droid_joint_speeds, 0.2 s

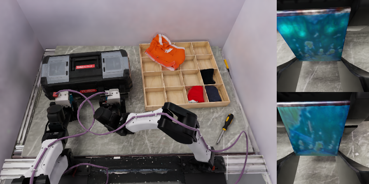R joints 70 121 74 7 57 36, 290 113 66, 93 11 -35, 11 -99 -1, 65. L joints 5 44 7 10 0 1, 266 328 65, 89 8 -45, 8 -100 -1, 65. Camera -180 16 949, 52 -3 -85, -2 -100 2

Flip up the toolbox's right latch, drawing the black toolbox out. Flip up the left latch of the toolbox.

[0.00, -0.01, -0.01, 0.00, 0.00, -0.01, 0.35, -0.01, 0.00, -0.02, 0.03, 0.00, 0.00, 0.35]
